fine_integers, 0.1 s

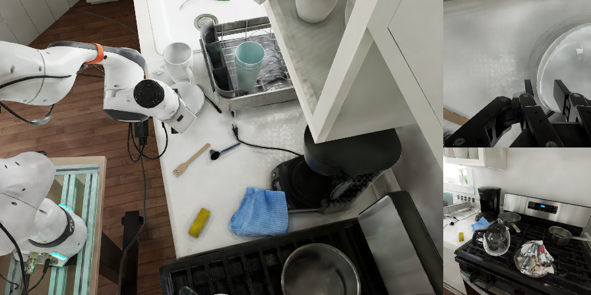R 381 329 71, 14 39 -91, -1 92 39, 30. Camera 473 -337 1136, 3 45 -89, 100 -6 0
38050,32915,7059,324,29454,5984,3025

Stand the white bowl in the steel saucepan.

38570,33941,4846,391,29520,6010,2945
